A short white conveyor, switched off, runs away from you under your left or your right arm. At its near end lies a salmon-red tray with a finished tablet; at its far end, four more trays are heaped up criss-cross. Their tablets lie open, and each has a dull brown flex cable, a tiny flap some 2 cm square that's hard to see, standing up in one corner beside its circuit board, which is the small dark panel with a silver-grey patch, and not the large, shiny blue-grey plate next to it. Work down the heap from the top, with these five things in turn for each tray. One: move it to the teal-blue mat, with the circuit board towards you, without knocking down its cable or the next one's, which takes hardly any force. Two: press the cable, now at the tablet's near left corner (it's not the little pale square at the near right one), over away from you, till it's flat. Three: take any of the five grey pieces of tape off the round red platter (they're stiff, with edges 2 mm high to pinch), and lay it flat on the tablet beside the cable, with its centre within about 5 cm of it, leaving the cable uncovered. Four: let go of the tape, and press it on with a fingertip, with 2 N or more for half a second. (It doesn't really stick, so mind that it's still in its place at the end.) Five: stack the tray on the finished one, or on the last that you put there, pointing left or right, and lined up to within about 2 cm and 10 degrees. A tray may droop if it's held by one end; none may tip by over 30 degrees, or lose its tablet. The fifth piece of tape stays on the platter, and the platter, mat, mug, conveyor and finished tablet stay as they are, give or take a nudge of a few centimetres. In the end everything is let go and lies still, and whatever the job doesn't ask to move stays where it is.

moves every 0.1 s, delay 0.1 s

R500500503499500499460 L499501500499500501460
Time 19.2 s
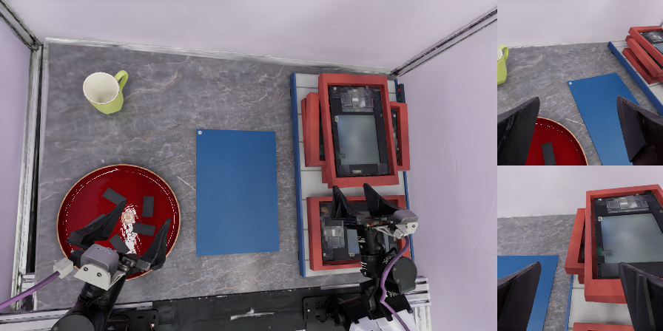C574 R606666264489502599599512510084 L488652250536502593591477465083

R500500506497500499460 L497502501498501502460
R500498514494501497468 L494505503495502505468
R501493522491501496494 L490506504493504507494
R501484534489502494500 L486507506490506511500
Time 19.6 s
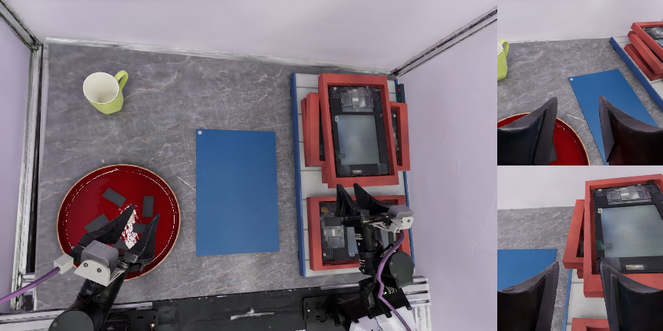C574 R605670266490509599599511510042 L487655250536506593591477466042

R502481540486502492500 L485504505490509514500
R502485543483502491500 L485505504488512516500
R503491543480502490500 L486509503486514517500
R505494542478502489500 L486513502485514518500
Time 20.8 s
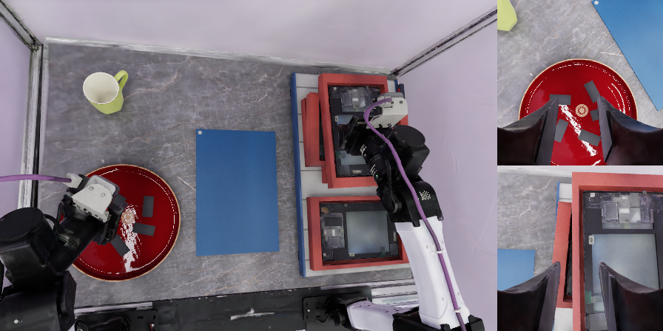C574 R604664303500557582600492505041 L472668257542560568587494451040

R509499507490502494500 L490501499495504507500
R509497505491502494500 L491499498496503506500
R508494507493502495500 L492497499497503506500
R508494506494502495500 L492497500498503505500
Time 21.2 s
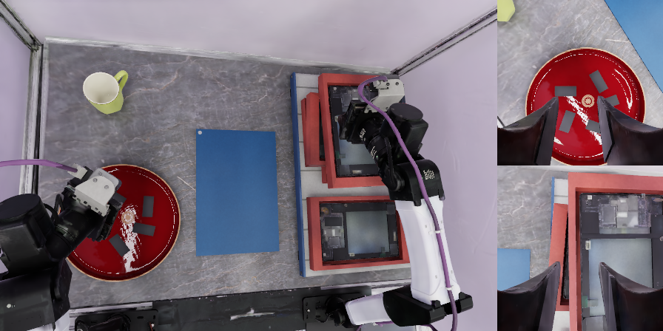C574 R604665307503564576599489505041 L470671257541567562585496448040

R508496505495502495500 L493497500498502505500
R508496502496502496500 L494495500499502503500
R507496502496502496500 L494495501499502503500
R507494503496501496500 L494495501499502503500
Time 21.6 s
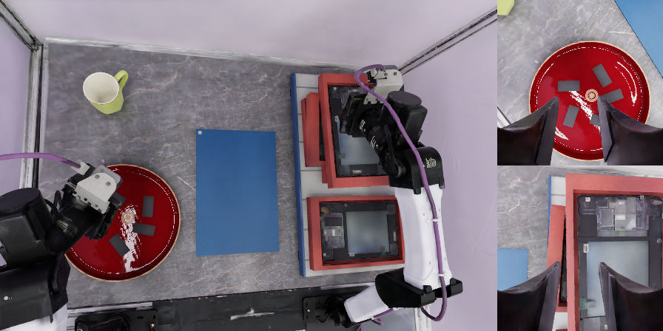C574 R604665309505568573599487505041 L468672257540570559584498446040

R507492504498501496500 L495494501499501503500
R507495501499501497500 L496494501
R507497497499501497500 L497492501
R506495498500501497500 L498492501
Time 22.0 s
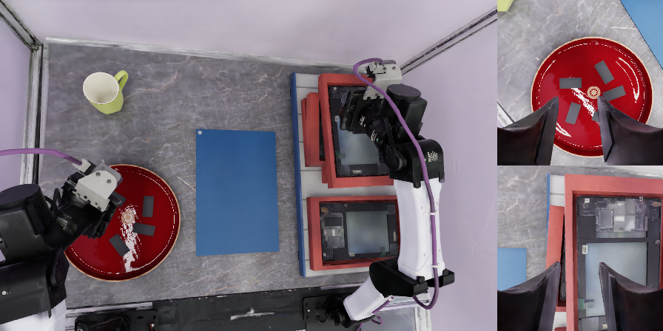C574 R604665311506570571599486506041 L467673257539572557584498445040

R506494499500501497500 L498492501
R506494499501502498500 L499493501
R505494501 L499496500
R504496501
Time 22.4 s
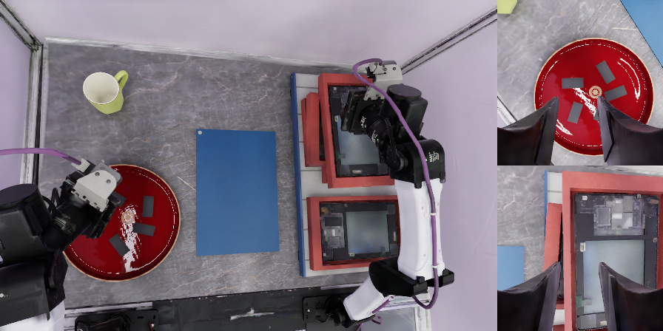C574 R605664310507571570599484505041 L467671257538572558583500445040

R503496501
R501496501
R500497501
R499497500
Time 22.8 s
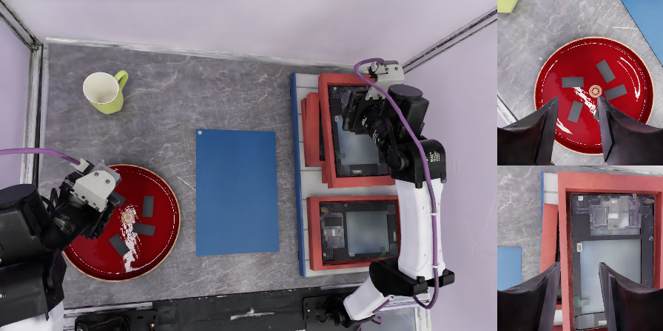C574 R606664310509570571599484504041 L467671257538572557584500445040

hold
hold
R498503499499499501504
R497507498498499502500
R495518495495499506500
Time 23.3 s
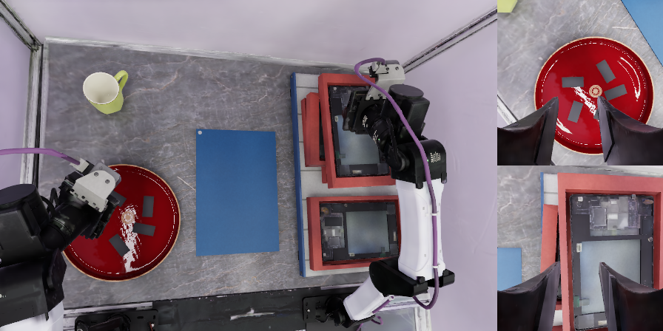C574 R606664310509570571599484504042 L467671257538572557584500445040

R492529492493499509500
R490541489491499511500
R489540489492499512500
R489527492498499511500
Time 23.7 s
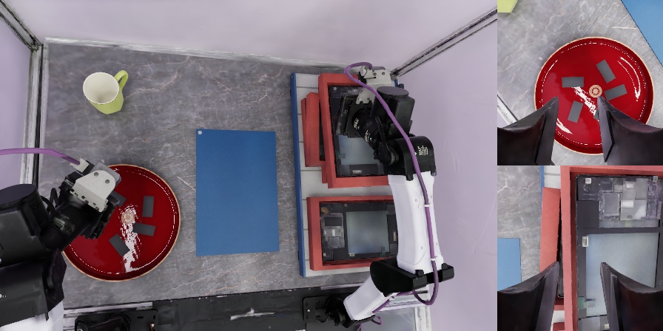C574 R606676308506578562599487506044 L467671257538572557584500445040

R490514497503500509500
R492504499506500508500
R493500502507500507500
R494499502506500506500
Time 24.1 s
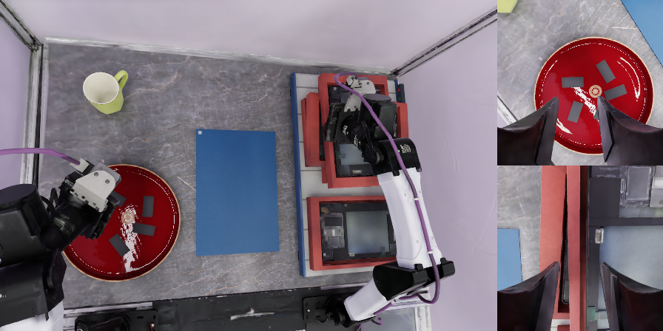C574 R605687306502581558599492507044 L467671257538572557584499445040

R495499501505500505500
R495498500504500504500
R495497498504500504500
R496500496502500504500
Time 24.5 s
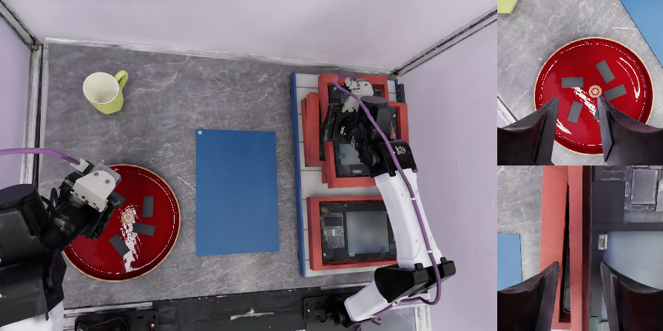C574 R604689307501580560600493506044 L467671257538572557583499445040

R496504494501500503500
R496504494500500503500
R496506493499500503500
R496507493498500503500
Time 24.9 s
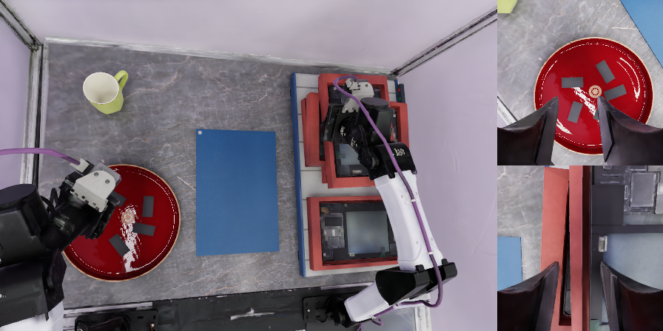C574 R604689308501578562600494506044 L467671257538572557583499445040

R496508492498500503500
R496507492498500503500
R496507492498500503500
R496507491497500503500
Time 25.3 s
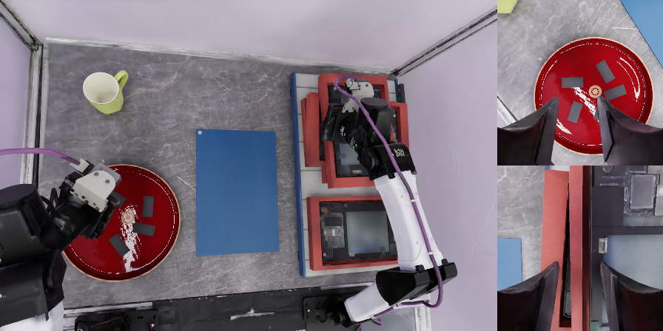C574 R604689308501578563600494506044 L467671257538572557583499445040

R496508491497500503500
R497507491497500503500
R497507491496500502500
R497507492496500502500
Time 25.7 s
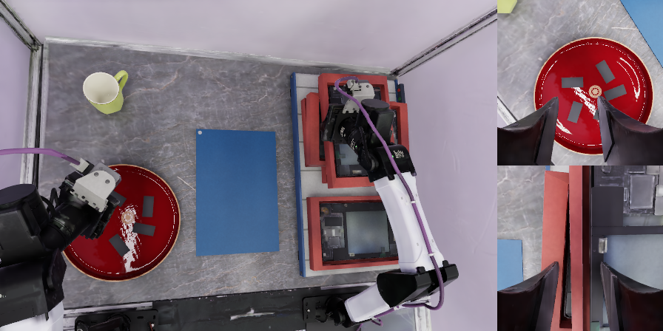C574 R604689308500577564600495505044 L467671257538572557583499445040

R498508493495500501500
R498507493496499501500
R498507493496499500500
R498507493496499500500
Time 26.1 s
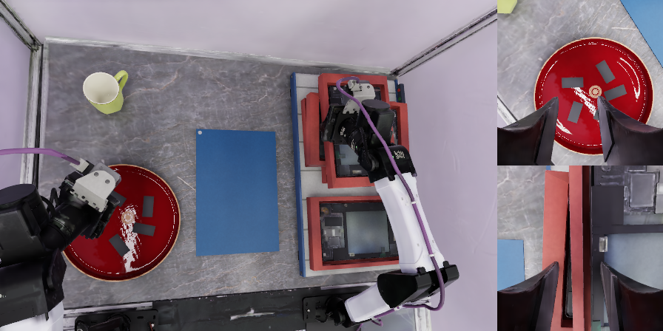C574 R604689308500577564600496505044 L467671257538572558583499445040

R499507493496499500500
R500507494496499500500
R500507495496499500500
R500506495497500500500
R499506496497500500465
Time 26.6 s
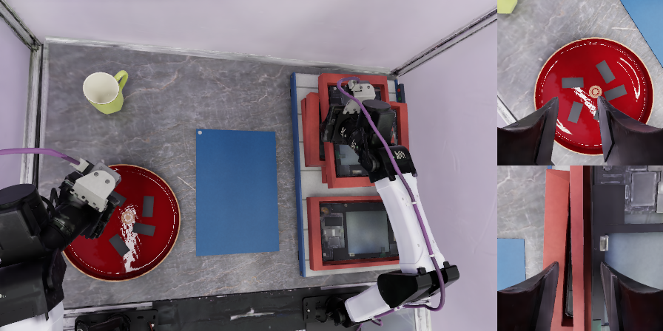C574 R604689308500577564600496505044 L467671257538572558583499445040

R499505496497500500465
R498505498498499500474
R497503501
R497503501
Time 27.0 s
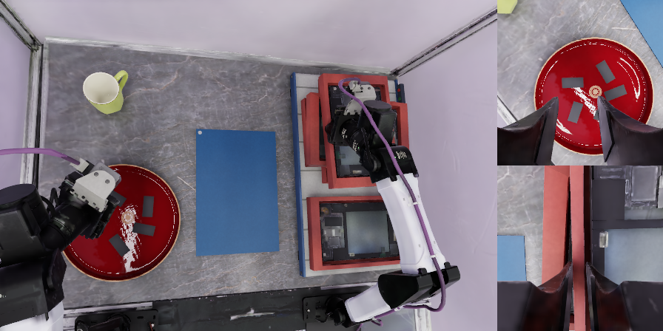C574 R604689307499578563600497505013 L467671257538572558583499445040

R497503501500500499500
R497506501500500499514
R497509500
R497510500
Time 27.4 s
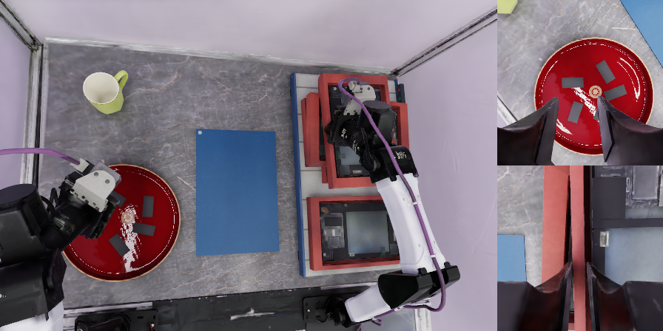C574 R604690306498579562600498505020 L467671257538572558583499445040

R499503505502500497489
R500502505502500497488
R500500506502500497491
R497497507502499499500
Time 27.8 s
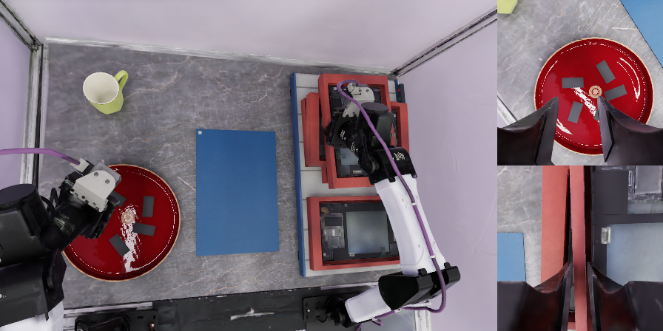C574 R604691305499579562600497504015 L467671257538572558583499445040

R496497507502499499485
R496497507502499499485
R496497507502499499488
R496497507502499499488
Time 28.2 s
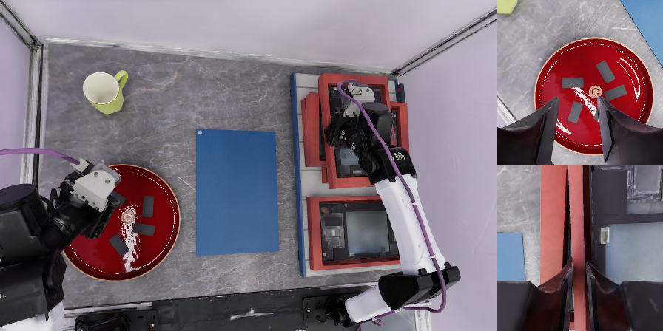C574 R604691305500579562600497504013 L467671257538572558583499445040

R496497507502499499488
R496497507502499499490
R496497507502499499490
R496497507502499499490
R496497507502499499490
R496497507502499499490
R496497507502499499490
R496497507502499499490
R496497507502499499490
R497493509504499498490
R497489511506499498490
R500478516510499497490
R502466522514498496490
R503450525517498495490
R505434529520499495490
R505434529520499495490
R505422530522499495490
R506433528521499495490
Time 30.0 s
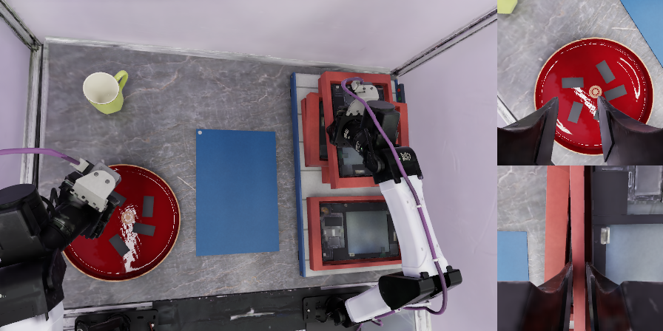C574 R604686305498578562600498505013 L467671257538572558583499445040

R506426525519499494490
R501427521519497494490
R496423518518494494490
R485435513518489494490
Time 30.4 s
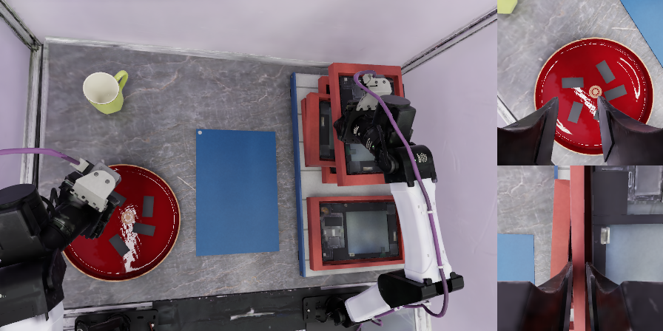C574 R604675306498576565600498506013 L467671257538572558583499445040

R474447509517484493490
R463460506516480493490
R458461503517477494490
R457459502519476494490
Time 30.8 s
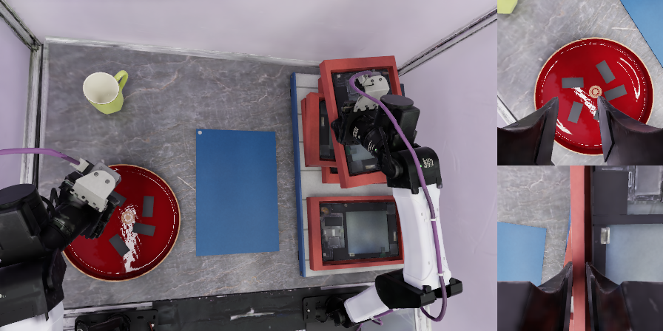C574 R596671303490576564598497519013 L467671257538572558583500445040

R458454502521476495490
R458444504525475497490
R457438506527475498490
R457438507528474499490
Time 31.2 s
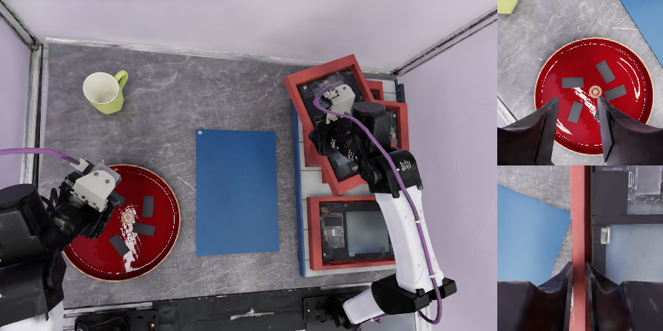C574 R583675296477580556591498541013 L467671257538572558583500445040

R457441509529473500490
R457446510529472500490
R456448511528471501490
R455447512529470501490
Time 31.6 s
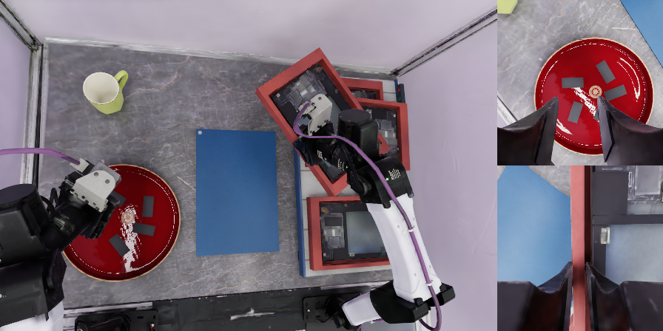C574 R571674291463578550578497562013 L467671257538572558583500445040

R454448513530469502490
R452450513529468502490
R451453513529468503490
R450455514528468504490
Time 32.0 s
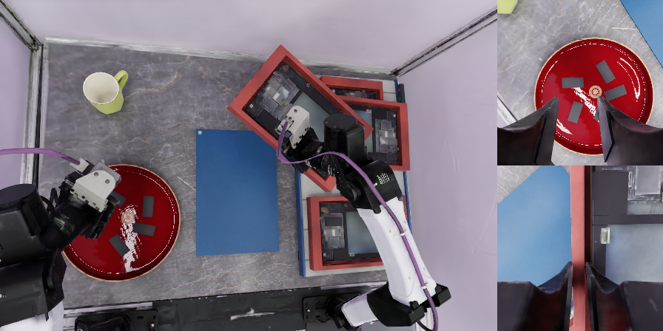C574 R561674286450576541559495581013 L467671257538572558583500445040

R449460514527467504490
R449466514526467504490
R450471513525468504490
R454478513523471504490
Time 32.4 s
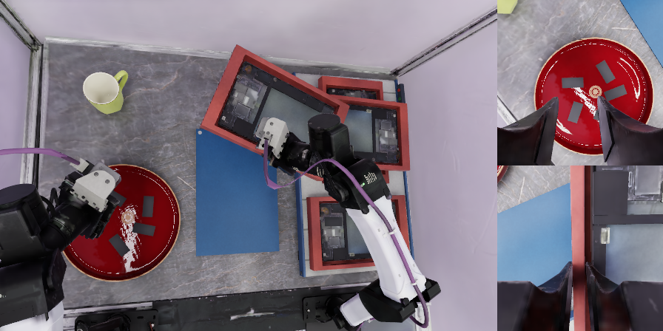C574 R549674283439574529535492593013 L467671257538572558583500445040

R457482515523473504490
R463491519522477505490
R468498522521480505490
R471503525520483506490
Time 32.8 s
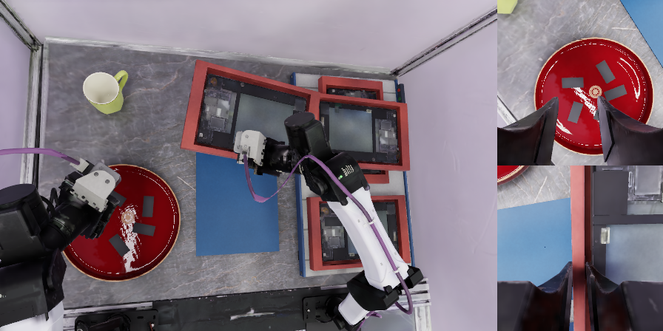C574 R542680280436575516514491599013 L467671257538572558583500445040

R471510527519484505490
R471515528519486506490
R470517529519487507490
R472515529520489508490
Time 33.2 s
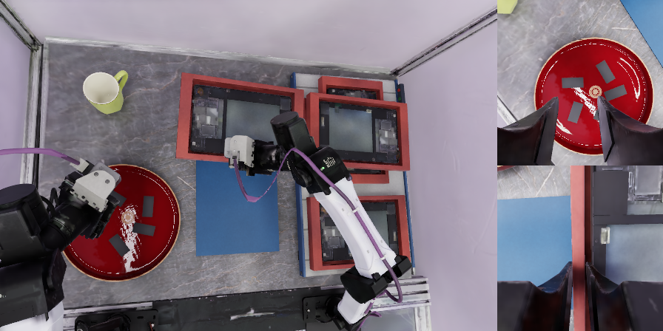C574 R540691280437577508504493600013 L467671257538572558583500445040

R473510532521491510490
R473508534523493511490
R472507535523494511490
R473504535522494511490
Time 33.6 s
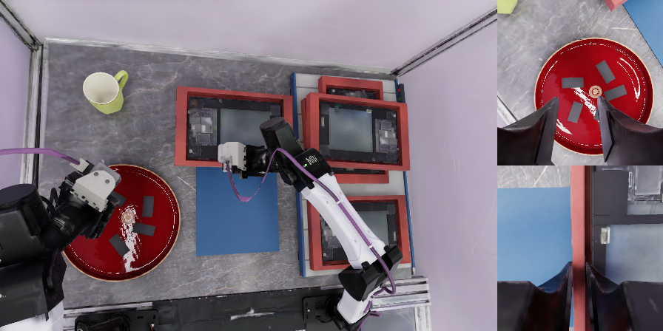C574 R539705279438578504500495600013 L467671257538572558583500445040

R474500535521495510490
R479502527517495509490
R484503519513496507490
R486499516511496506490
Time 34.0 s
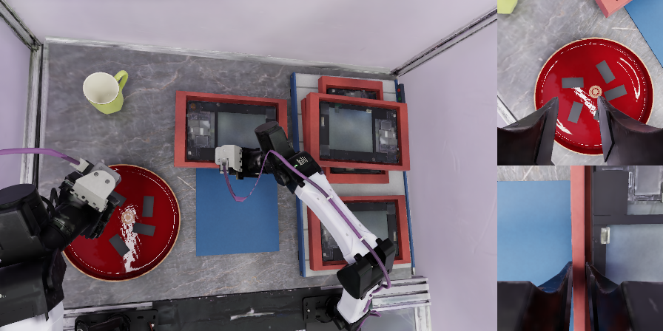C574 R539714279437578504500495600013 L467671257538572558583500445040

R487495516510497506490
R486492517510497506490
R488492515509498506490
R489493513507498505490
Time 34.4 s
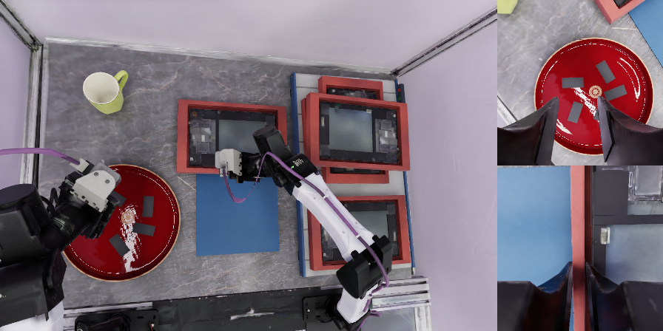C574 R541719276439579501500499600013 L467671257538572558583500445040

R491495511506498505490
R492496509505498504490
R493498508504498504490
R494499505503499503490
R495501503502499503490
R496502502501499502490
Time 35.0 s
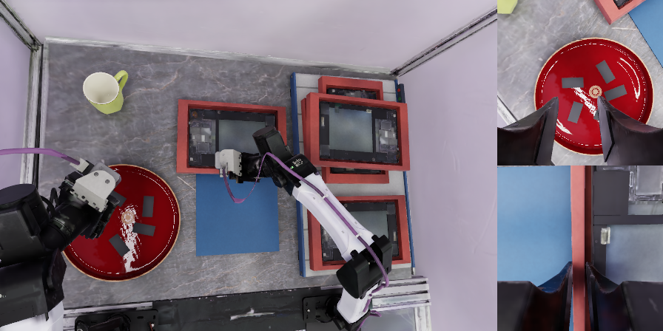C574 R541720276439579501500499600013 L467671257538572558583500445040

R496502502
R496501502
R496501503
R496501503
R495501503
R495501503501499502490
R496501503
R496501503
R496501502
R496501502
R497501503
R497501503
R497501502
R496501502
R496501502
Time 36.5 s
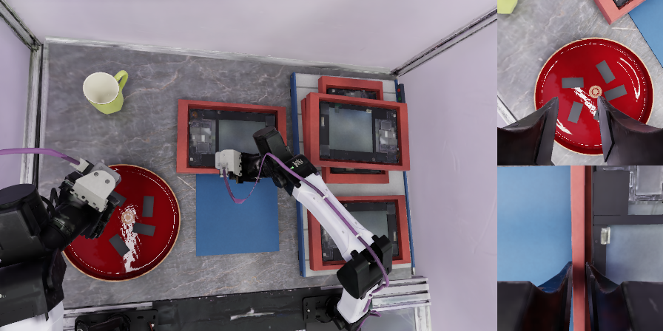C574 R541720276439579501500499600013 L467671257538572558583500445040

R500495508504500501490
R503488514507501499490
R503489514507501499514
R502489512507501499508
R501489512507501499507
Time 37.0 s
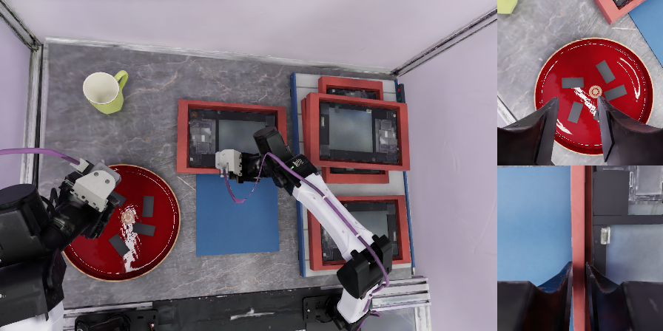C574 R540720276438578500500500600018 L467671257538572558583500445040

R502489513508501499500
R503489513508501499500
R503489513508501498500
R503490512507501498500
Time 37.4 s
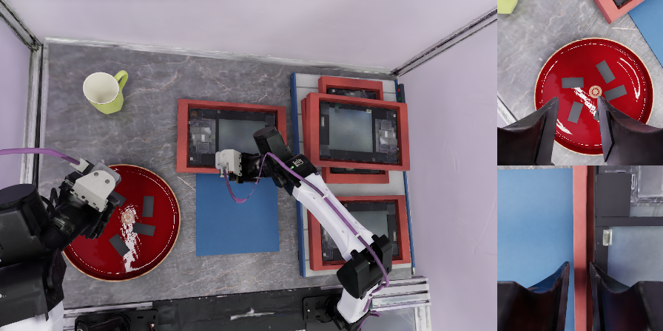C574 R540719276438578500500500600020 L467671257538572558583500445040

R503487512507501498500 L503501501500502500500
R503484511507501499500 L507502502500503500500
R502474509506501499500 L517504505501506499500
R501466507505501500500 L526506508501510499500
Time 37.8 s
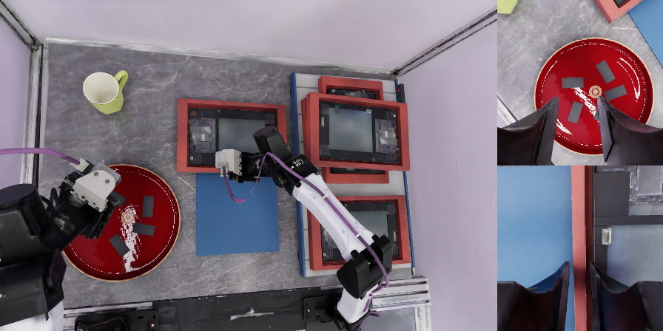C574 R541719277439579501500498600020 L467671257539572558583500445040

R504454504504502500500 L537509511501514499500
R508447500503504500500 L544513512501517498500
R517447491501508500520 L547513513501518498500
R524447486500512500520 L547513514502518498500
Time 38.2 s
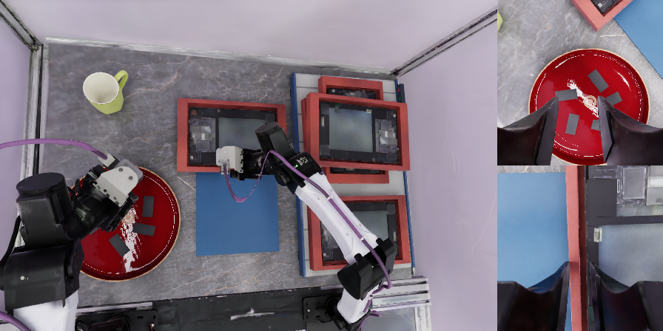C574 R541711279439579505501495600025 L478673261547571552574499433040

R534454481498517500514 L548512514502518498500
R541467475496521499500 L548511514503518498500
R545478473494524498500 L548509514503519498500
R544482476495525499500 L547506515504519498500
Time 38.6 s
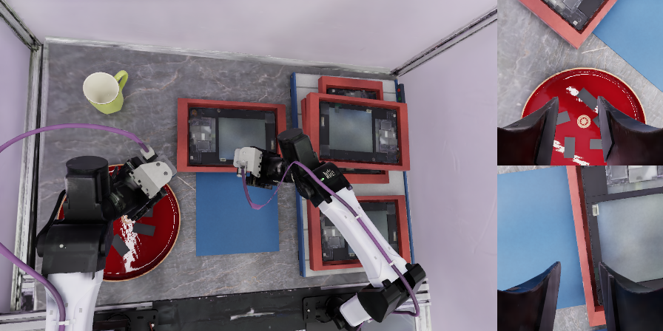C574 R550700274440579513514495599040 L490678264555572543564498423040

R542481479496525499500 L548503516505519497500
R541480480497526500500 L548504515505519497500
R541480480498526500500 L549505514505519497500
R542481479498526500500 L549505513504519497500
